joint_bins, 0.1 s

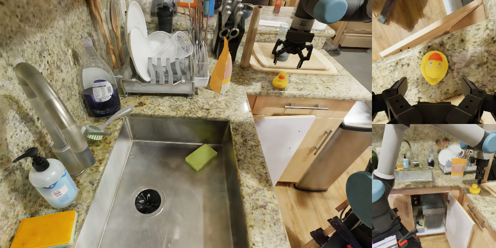R joints -213 -66 90 -113 -90 -157, 600 -235 250, -1 1 -100, 83 56 0, 85. Camera 142 596 663, 60 -42 -68, -54 -84 3

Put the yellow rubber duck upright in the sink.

128 129 133 121 128 133 254
